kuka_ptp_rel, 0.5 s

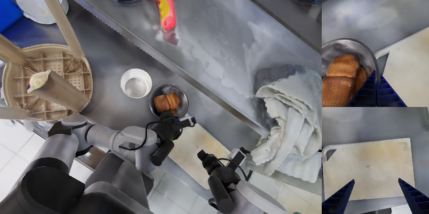R joints -83 -72 68 -144 -69 88 14, 311 -177 135, 40 -6 -91, -17 -99 -1, 94. L joints -27 25 -46 -130 -2 86 61, 389 17 64, 70 -26 -66, -49 -86 -18, 4. Camera 213 147 760, 24 -5 -97, 56 -81 18

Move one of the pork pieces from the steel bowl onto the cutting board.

R: PTP_REL {A1 -1.47, A2 -0.36, A3 1.56, A4 0.00, A5 -0.24, A6 -1.00, A7 0.37}
R: GRIP(93.4)
L: PTP_REL {A1 2.81, A2 0.80, A3 -2.53, A4 -4.13, A5 -3.17, A6 1.69, A7 -0.81}
L: GRIP(34.3)
